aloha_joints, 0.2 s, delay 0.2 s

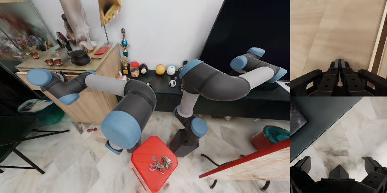R joints -238 -101 104 -94 -89 -17, 333 -531 755, 2 -1 -100, -66 -75 -1, 85. L joints -112 -109 118 -143 -118 -64, 161 696 847, 66 39 -64, 55 32 77, 2. Camera -328 115 1277, 68 4 -73, 8 -100 1
[-1.958, -1.901, 2.067, -2.500, -2.055, -1.113, 0.02, -4.159, -1.769, 1.816, -1.640, -1.562, -0.297, 1.00]

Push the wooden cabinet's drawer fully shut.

[-2.045, -1.887, 2.067, -2.539, -1.997, -1.182, 0.02, -4.159, -1.769, 1.816, -1.640, -1.562, -0.297, 1.00]
